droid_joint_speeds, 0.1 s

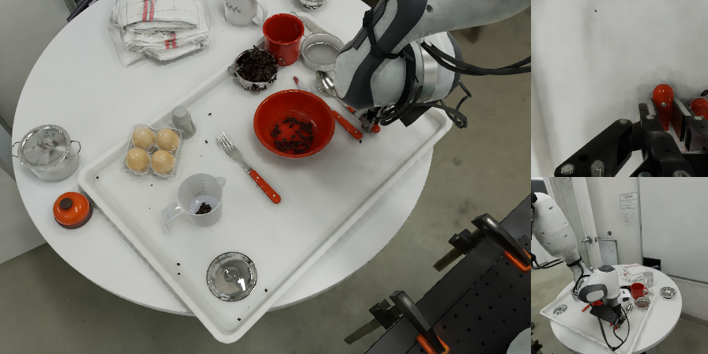R joints -12 45 -6 -122 17 167 -34, 496 -186 24, -1 0 -100, -2 100 0, 16. Camera 223 331 828, 35 -29 -89, -64 -77 0

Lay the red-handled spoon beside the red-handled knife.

[0.00, 0.00, 0.00, -0.01, 0.00, 0.01, -0.01, 1.00]
